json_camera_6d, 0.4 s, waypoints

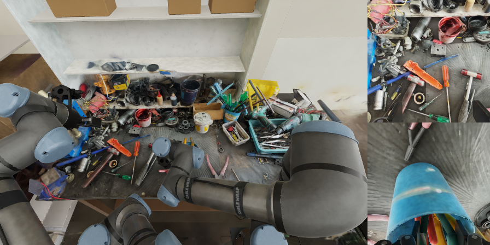R 8 164 903, 30 23 92, -60 -71 38, 47. L -383 13 659, 2 21 98, 100 -2 -1, 87. Camera 923, -2 -65 -76
{"right": {"position": [0.008, 0.164, 0.903], "rotation": [-0.739, 0.670, 0.075, -0.601, -0.705, 0.376], "gripper": 0.047}, "left": {"position": [-0.383, 0.013, 0.659], "rotation": [-0.019, -0.978, 0.207, 1.000, -0.021, -0.011], "gripper": 0.087}}

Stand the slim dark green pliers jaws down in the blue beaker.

{"right": {"position": [0.007, 0.165, 0.905], "rotation": [-0.737, 0.671, 0.074, -0.602, -0.704, 0.377], "gripper": 0.007}, "left": {"position": [-0.383, 0.013, 0.659], "rotation": [-0.019, -0.978, 0.207, 1.000, -0.021, -0.011], "gripper": 0.088}}
